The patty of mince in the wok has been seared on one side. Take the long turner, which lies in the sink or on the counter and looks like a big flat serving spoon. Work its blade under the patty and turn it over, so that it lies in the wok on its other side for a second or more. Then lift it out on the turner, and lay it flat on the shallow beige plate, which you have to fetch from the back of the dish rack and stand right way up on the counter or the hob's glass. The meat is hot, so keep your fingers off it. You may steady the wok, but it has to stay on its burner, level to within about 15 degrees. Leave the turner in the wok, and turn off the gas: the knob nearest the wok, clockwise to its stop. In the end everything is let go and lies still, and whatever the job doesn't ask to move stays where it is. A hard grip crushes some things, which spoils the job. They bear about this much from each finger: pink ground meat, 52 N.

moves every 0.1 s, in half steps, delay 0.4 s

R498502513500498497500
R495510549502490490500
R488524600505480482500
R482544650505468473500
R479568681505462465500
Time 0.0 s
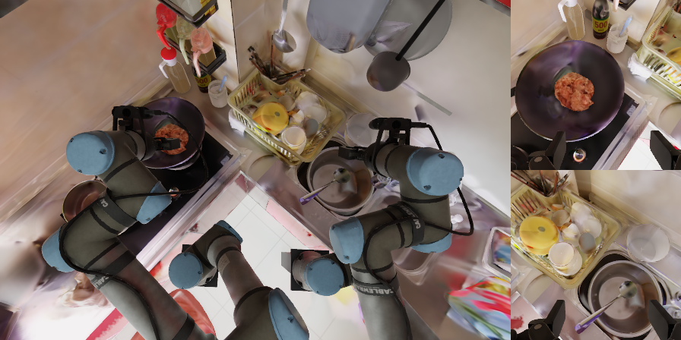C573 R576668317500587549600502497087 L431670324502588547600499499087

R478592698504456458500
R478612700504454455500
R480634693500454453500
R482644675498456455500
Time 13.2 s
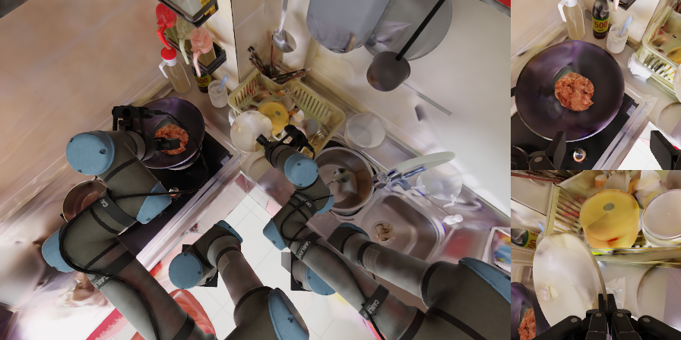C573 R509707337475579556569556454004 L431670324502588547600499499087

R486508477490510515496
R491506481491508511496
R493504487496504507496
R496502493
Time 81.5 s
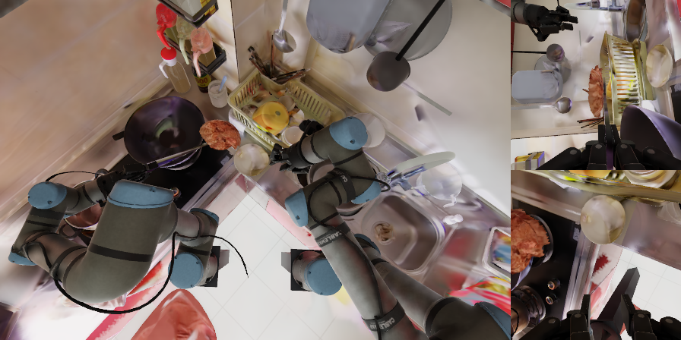C573 R519694312456590505582542462036 L416704317587511548490599495007

L531502489
L533502491
L533502491
L533502488
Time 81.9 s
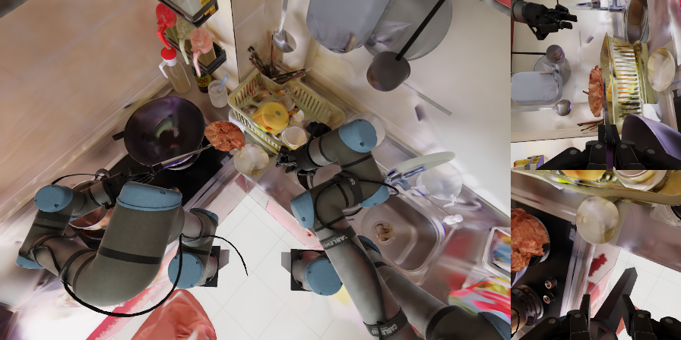C573 R523693311456590505582542462036 L421705315587511549490599495007

L531502489500498503493
L531506489
L530510491
L530512491
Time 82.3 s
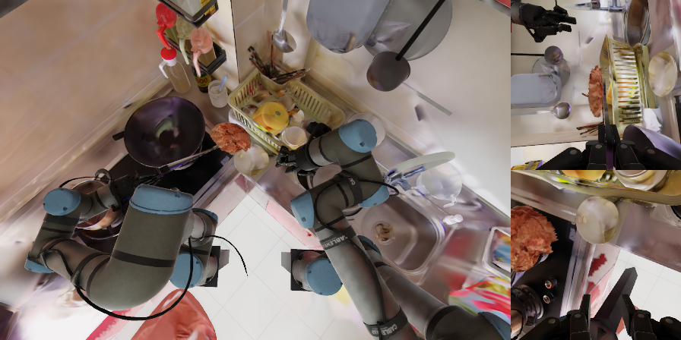C573 R523693311456590505582542462036 L426705313586512550490599494007

L530512491
L531512489499498501493
L531514489
L524510493
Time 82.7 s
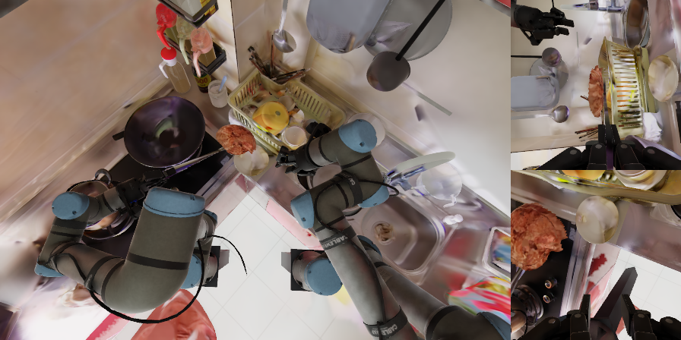C573 R523694311456590505582542461036 L432706312585513550489599494007

L516518496499500501493
L510524499498500504493
L511532500
L511530500497500503493
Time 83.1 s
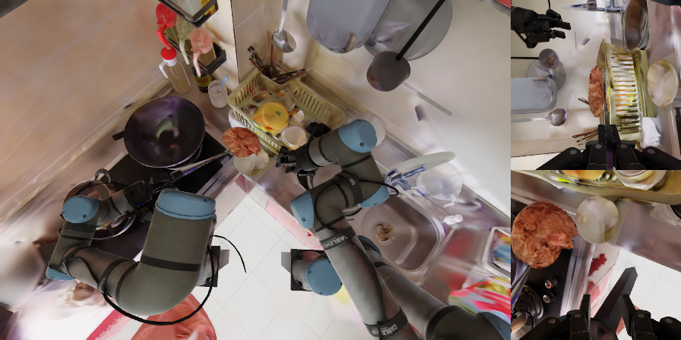C573 R523694310456590505582542461036 L437708310585513551489599493007

L510528499
L508526500497500503493
L507522499
L506520500
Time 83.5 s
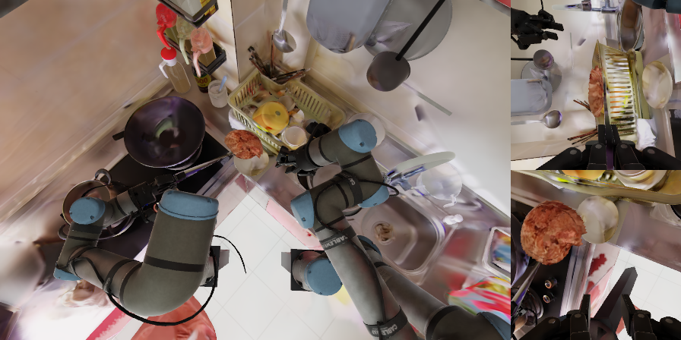C573 R523694310456590505582542461036 L439712310585515551487599493007

L506518500
L504518502
L504516502499500501493
L503514500
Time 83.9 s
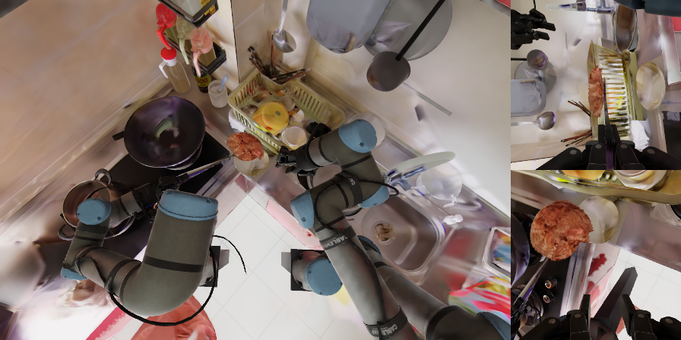C573 R523694310456590505582542461036 L440716310584517551485599491007

L503512500
L503512500
L503512500
L503510500499500501493
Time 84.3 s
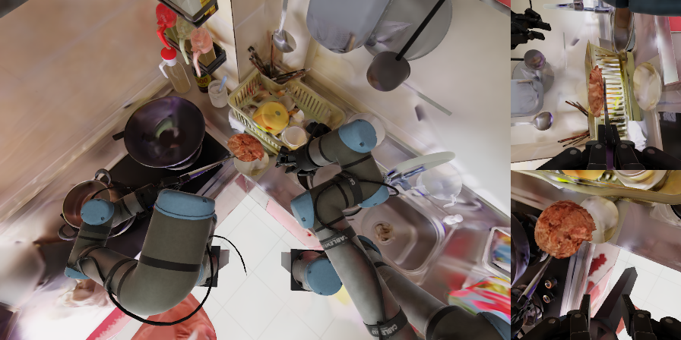C573 R523694310456590505582542461036 L440720310584518551485598491007

L503510500
L503508500
L504508502
L504506502
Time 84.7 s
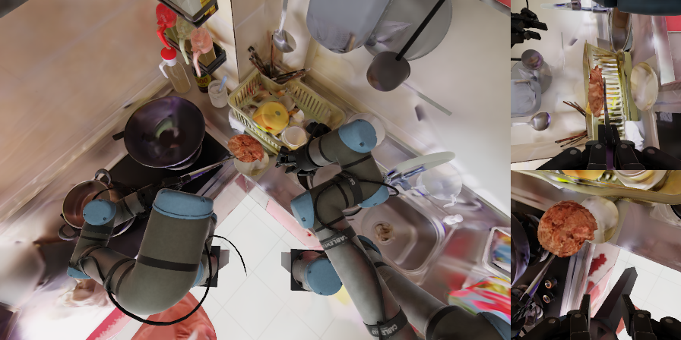C573 R523694310456590505582542461036 L441721310584518551485598491007

L503508500
L503506500
L503506500
L503506500499502501493
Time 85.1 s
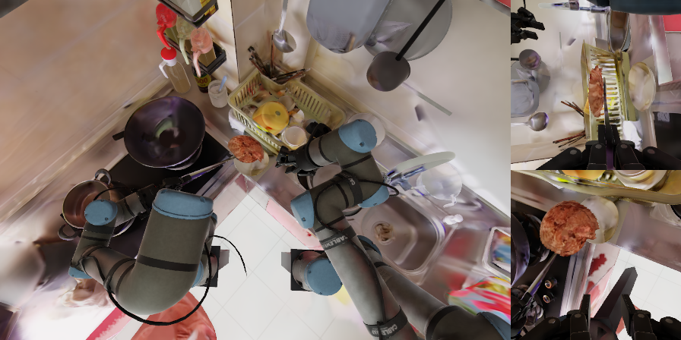C573 R523694310456590505582542461036 L441723310584519551484598490007

L503508500
L503508500
L501506499
L503506500
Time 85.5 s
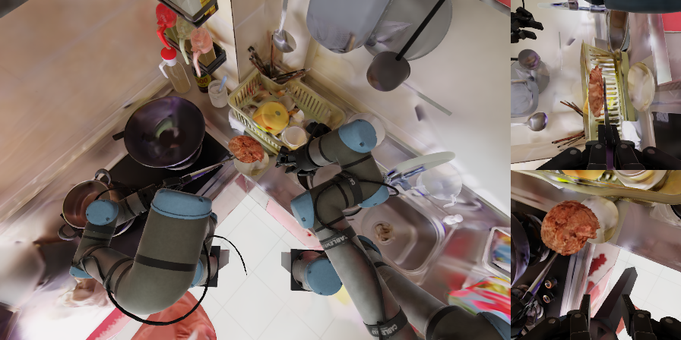C573 R523694310456590505582542461036 L441724310584519551484598490007

L503506500
L503504500
hold
hold
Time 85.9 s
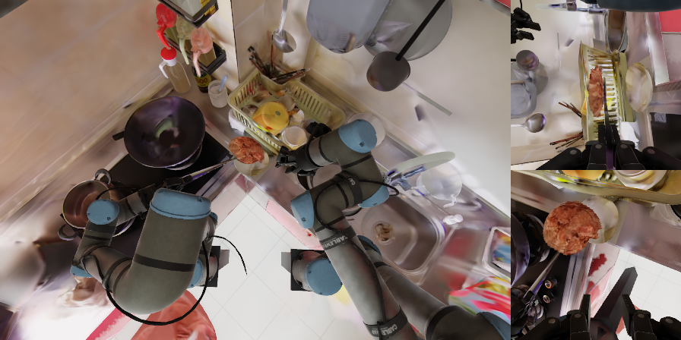C573 R523694310456590505582542461036 L441725310584520550483598490007

hold
L507512502499500501493
L510522504498500504493
L513530507
L514530509498500504493
L513526507
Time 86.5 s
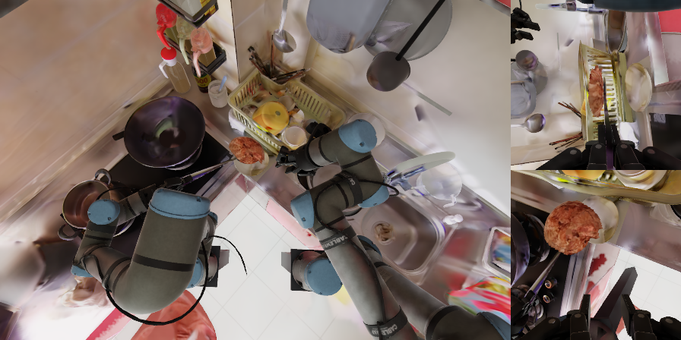C573 R523694310456590505582542461036 L441725310584520550483598490007

L511526506496500504493
L510528507496500504493
L511532506497500506493
L513530507497500506493
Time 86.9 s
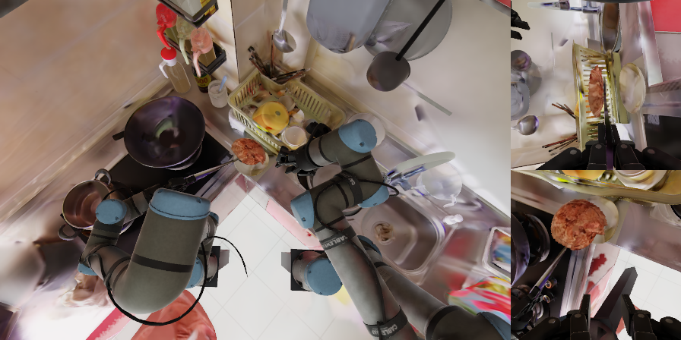C573 R523694310456590505582542461036 L443730311584522550481598489007

L510526504
L513520507491500514493
L514516509488500522493
L515484510482500531493
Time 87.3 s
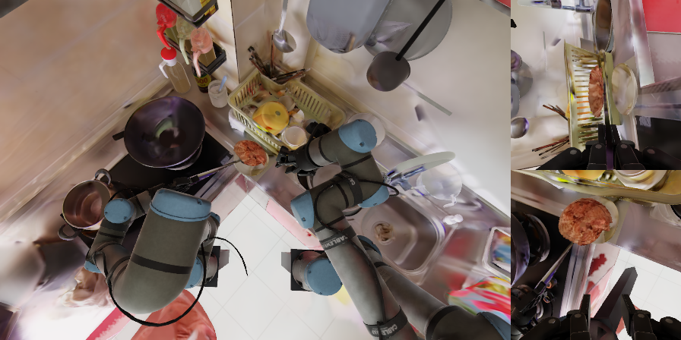C573 R523694310456590505582542461036 L445736313583526550478597487007

L514454509481500532493
L511430509479500533493
L511430506481500532493
L504430504482500531494
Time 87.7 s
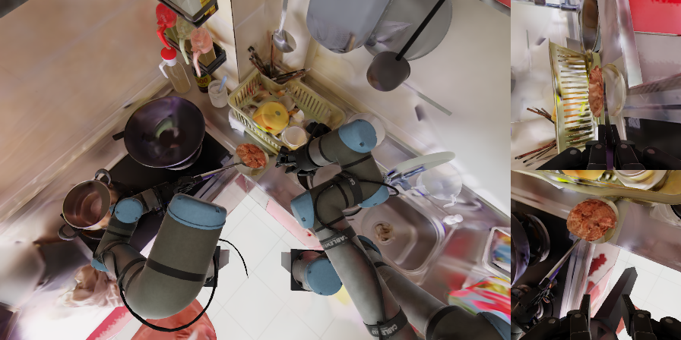C573 R523694310456590505582542461036 L447739314581534548471594483007

L501428501482500534494
L489430494482500534494
L479432487482500531494
L465438481488500520494
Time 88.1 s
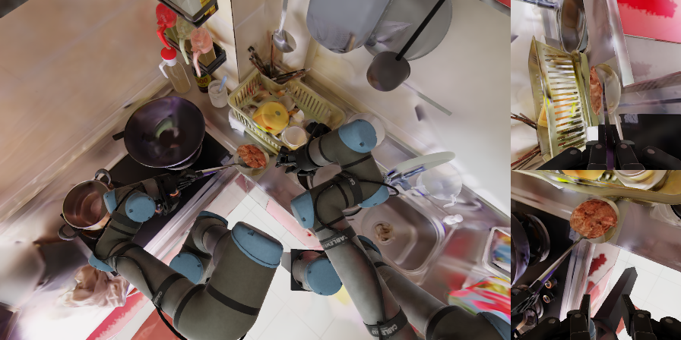C573 R523694310456590505582542461036 L450728315570557542451582470007

L459442478494500511494
L455440476
L457436475
L468414481
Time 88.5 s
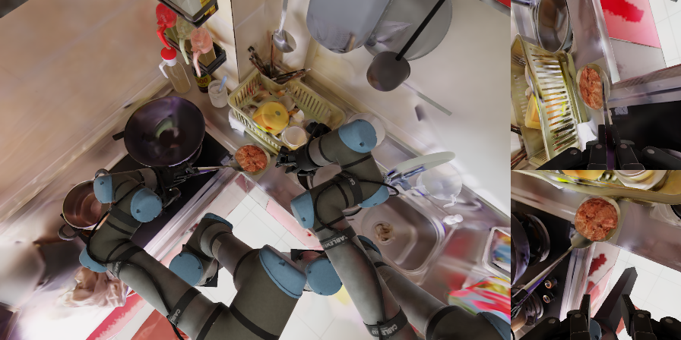C573 R523694310456590505582542461036 L448715314558574534436567462006

L478396488
L490424496
L493468498
hold
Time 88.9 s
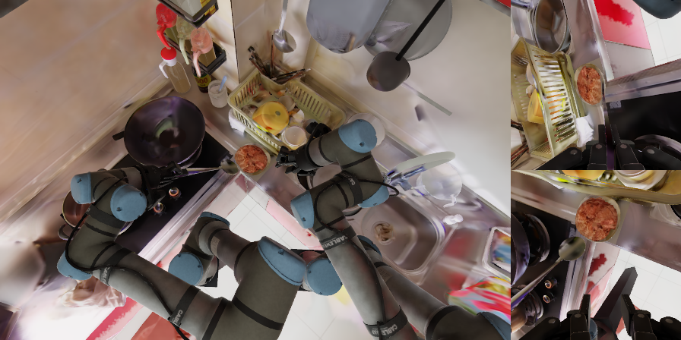C573 R523694310456590505582542461036 L440704309555576533435565461006

hold
hold
hold
L497486500
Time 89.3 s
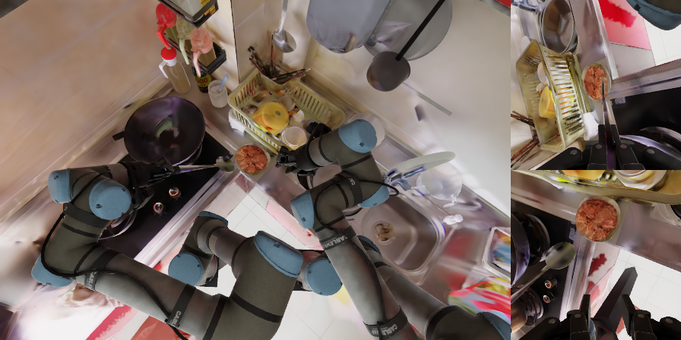C573 R523694310456590505582542461036 L438692308555576533434565461006

L492450500
L486398500500498497494
L482358498
L485336495500496497494
L493334493500498497494
L502348487502496496494
L507378487
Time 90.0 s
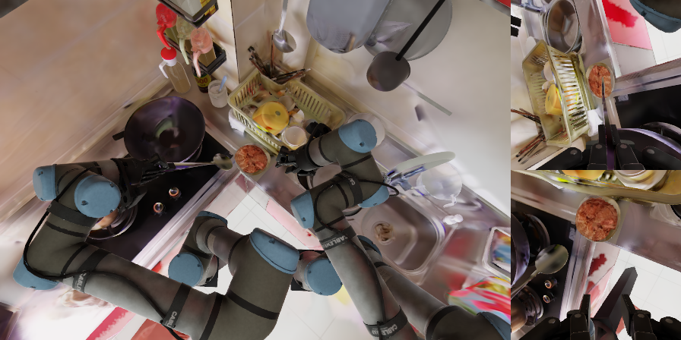C573 R523694310456590505582542461036 L437681308556576534435565460006

L506422492
L504466499
L501492499
hold
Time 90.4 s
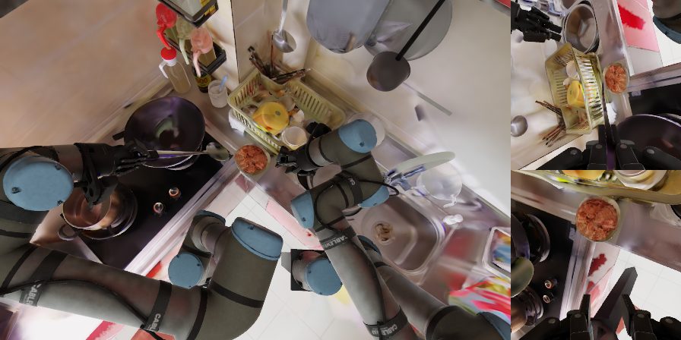C573 R523694310456590505582542461036 L436652307557575535437566459006

hold
hold
hold
L480508511501500499494
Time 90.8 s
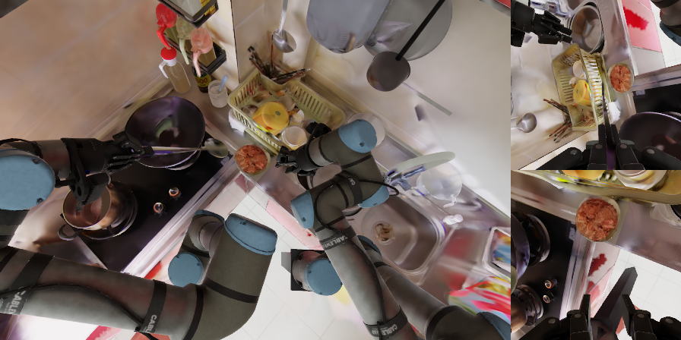C573 R523694310456590505582542461036 L436645306557574536438567459006

L424538534506498492494
L351584562512496483494
L292638577515492475494
L269686579518490472494
L350632549510494482494
L366652539513492482494
L371676532516490482494
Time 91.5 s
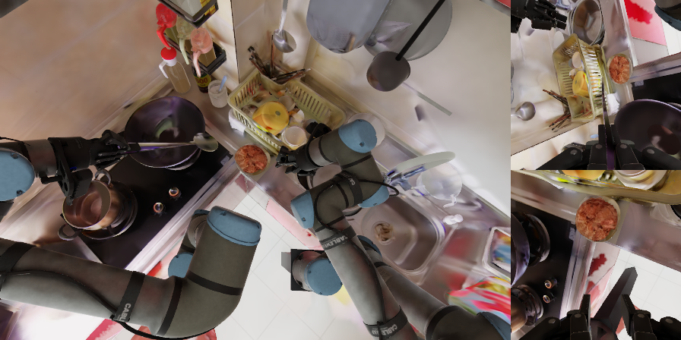C573 R523694310456590505582542461036 L419654313561569540443572462006

L349732533520486475494
L399692519516488482494
L445626509510490488494
L477558502503496494494
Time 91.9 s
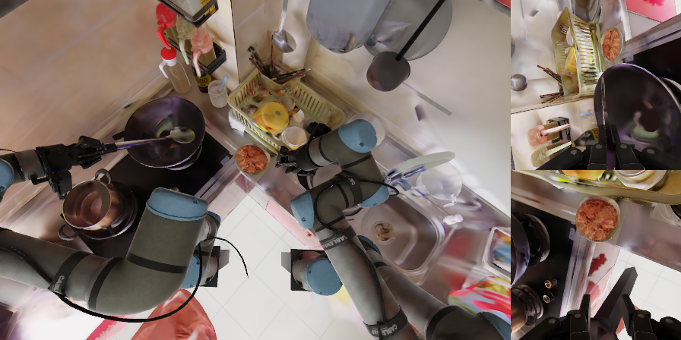C573 R523694310456590505582542461036 L389683323567557548455582466006

L494514500
hold
hold
hold
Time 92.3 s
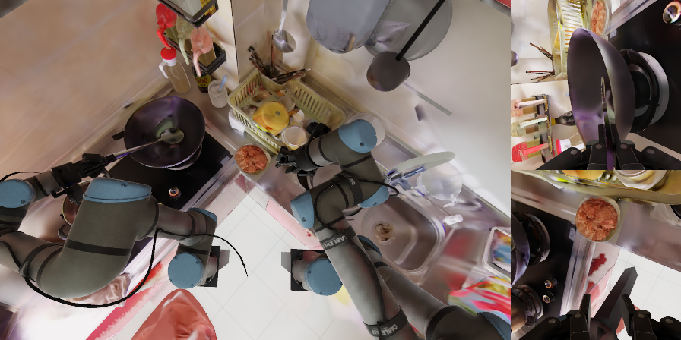C573 R523694310456590505582542461036 L371713326568545558466589471006

L501506501500500500540
L501508501500500500540
L500508500500500500540
L500504500500500500540
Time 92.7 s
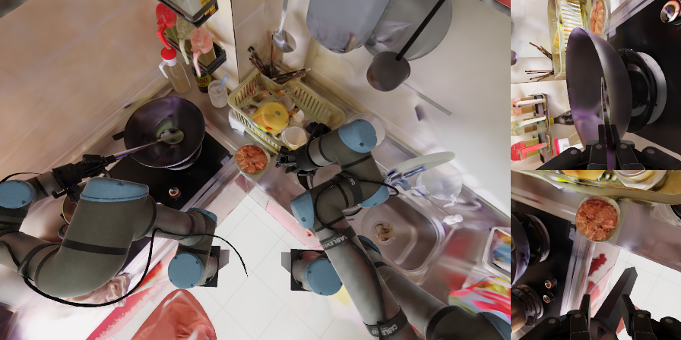C573 R523694310456590505582542461036 L370715326568545558466590471006

L481486483500500500527
L460468464500500500515
L445452448
L449448446
